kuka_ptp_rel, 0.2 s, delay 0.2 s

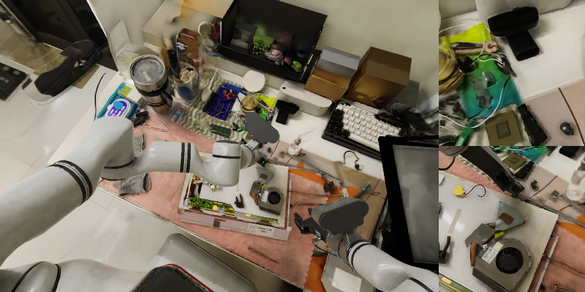R joints 42 65 -152 -105 -120 -34 198, 345 -149 81, 31 36 -88, 76 -65 0, 35. L joints -53 -112 132 66 155 59 -233, 463 43 26, 50 -13 -85, -25 -97 0, 30. Camera 159 16 752, 33 20 -92, 52 -86 0

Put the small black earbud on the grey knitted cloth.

R: PTP_REL {A1 0.15, A2 0.08, A3 -0.04, A4 0.21, A5 0.15, A6 0.02, A7 -0.06}
R: GRIP(36.4)
L: GRIP(30.0)
